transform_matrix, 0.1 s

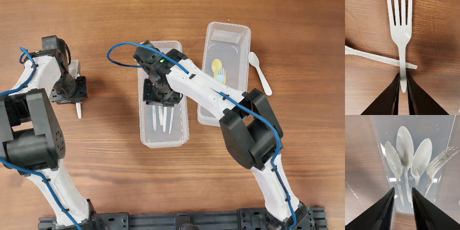R 350 64 38, -1 15 -99, -8 -99 -15, 34. L 374 313 13, 0 -2 -100, 11 -99 2, 13. Camera 39 55 899, 30 -4 -95, -4 -100 3
right matrix: 0.997 -0.076 -0.006 0.350 -0.074 -0.986 0.149 0.064 -0.017 -0.148 -0.989 0.038; gripper: 0.034
left matrix: 0.994 0.110 -0.001 0.374 0.110 -0.994 -0.017 0.313 -0.003 0.017 -1.000 0.013; gripper: 0.013

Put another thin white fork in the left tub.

right matrix: 0.998 -0.066 0.004 0.355 -0.066 -0.985 0.159 0.068 -0.006 -0.159 -0.987 0.080
left matrix: 0.993 0.119 -0.017 0.370 0.119 -0.993 -0.006 0.314 -0.018 0.004 -1.000 0.009; gripper: 0.000
